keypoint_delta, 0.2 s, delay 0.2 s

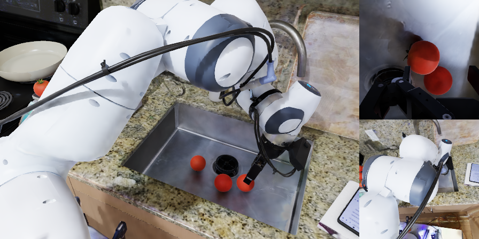R 231 735 617, -30 96 -2, -50 -17 -85, 78. Camera 825, 0 63 77, 100 0 0

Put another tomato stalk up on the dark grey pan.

R504493513503498503505505512
